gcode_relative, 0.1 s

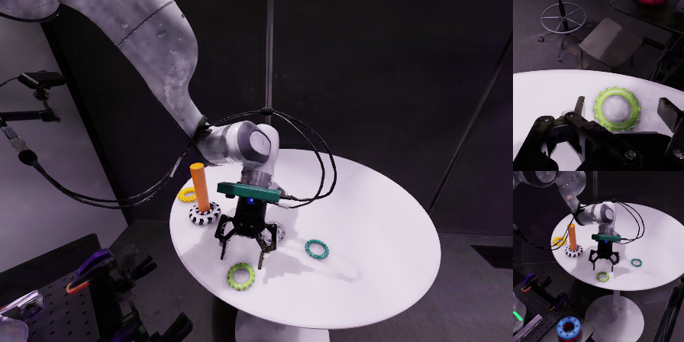R 430 -177 43, -61 -36 -71, -50 86 -1, 83. Camera 254 -418 454, 60 63 -48, 72 -69 -1

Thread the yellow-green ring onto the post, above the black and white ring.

G91 G1 X-0.6 Y-0.2 Z-2.1 A0.0 B0.0 C0.0 S83.6
